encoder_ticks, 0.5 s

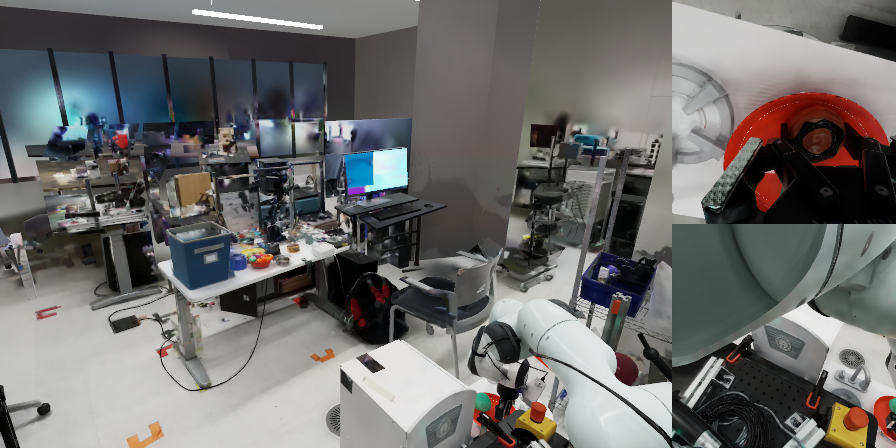R joints -22 83 -22 -75 46 149 -82, 478 -422 -335, -1 1 -100, -28 96 1, 61. Camera -160 690 781, 81 -50 -31, -53 -85 0
1802,2997,1801,1197,2568,3747,1110,61

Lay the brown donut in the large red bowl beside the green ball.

1801,3000,1798,1212,2565,3747,1122,20
